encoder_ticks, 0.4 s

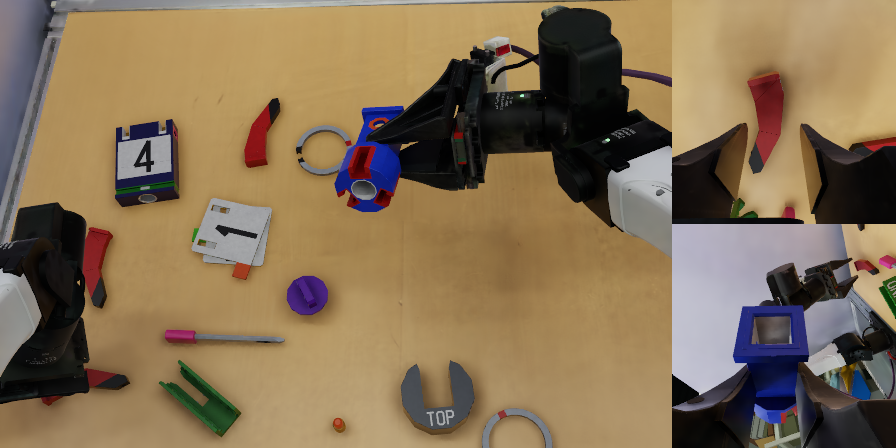R joints 23 111 80 10 -59 94, 375 37 236, 9 98 -20, -39 -15 -91, 31. L joints 10 83 48 -59 -32 -100, 204 403 48, -15 52 -84, 95 32 3, 46. Camera 2 -2 854, 43 12 -90, 6 -99 -10
2310,3316,2959,2167,1376,3112,31,2157,2994,2598,1377,1679,905,46

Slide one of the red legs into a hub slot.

2310,3316,2959,2167,1376,3112,16,2174,3021,2562,1452,1688,945,47
